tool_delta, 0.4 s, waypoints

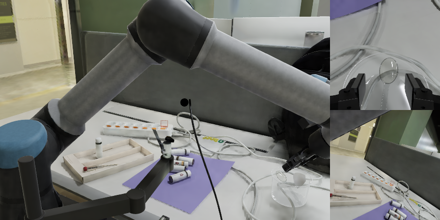R 371 447 809, -33 78 53, 83 -2 56, 42. Camera 566, 0 33 94, 100 0 0

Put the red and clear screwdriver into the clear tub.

R503501499500500500501
